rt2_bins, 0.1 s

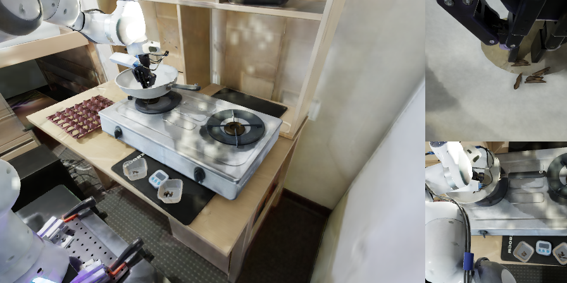R 655 303 162, -1 0 -100, 1 -100 0, 22. Camera 101 -466 624, 61 44 -65, 58 -81 -1

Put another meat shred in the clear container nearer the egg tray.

0 128 128 128 128 128 128 177
